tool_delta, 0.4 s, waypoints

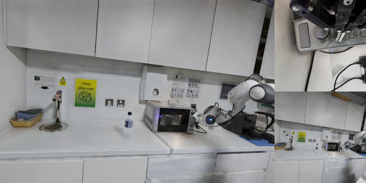R 613 386 1260, 12 39 91, 5 -92 39, 0. Camera 509, 1 11 99, 99 -11 0

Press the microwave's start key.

R502505513500500500500
